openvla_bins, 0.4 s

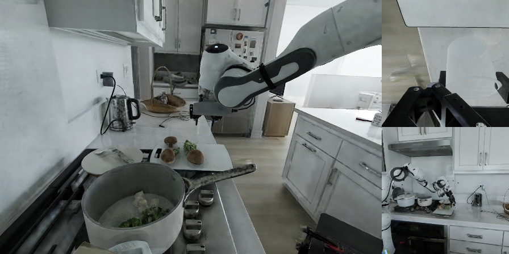R 59 -15 819, -5 66 75, -100 -6 -2, 63. Camera 408, 5 -93 -35

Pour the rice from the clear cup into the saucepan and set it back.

133 146 152 143 128 126 182
